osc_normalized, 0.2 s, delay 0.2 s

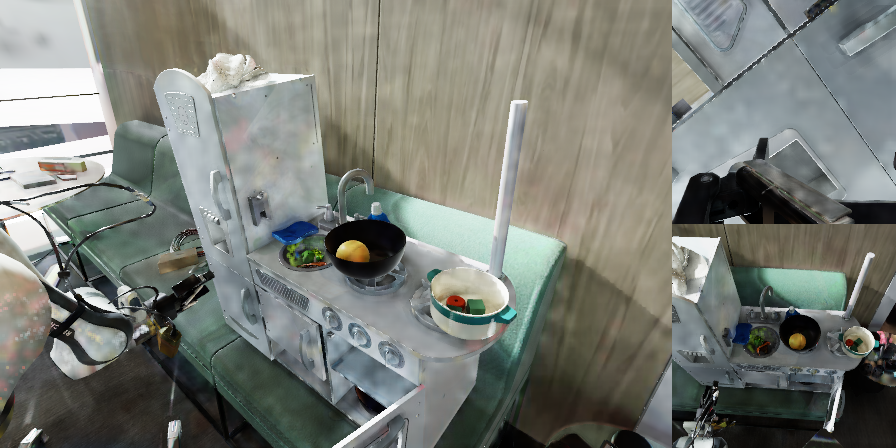R 650 -16 335, 74 -67 10, 46 39 -80, 90. Camera -162 -318 880, 90 -2 -43, -3 -100 0

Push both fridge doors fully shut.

[0.001, -0.003, -0.001, 0.002, 0.009, 0.008, -1.00]
